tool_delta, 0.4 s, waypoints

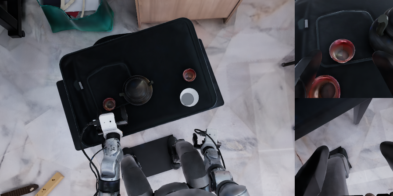R 249 1219 -34, 1 88 47, 99 4 -10, 69. L -130 984 70, -11 57 82, 98 -8 19, 69. Camera 1748, 0 99 12, 100 0 0

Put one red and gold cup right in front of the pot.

R500500500 L497493499502500500501
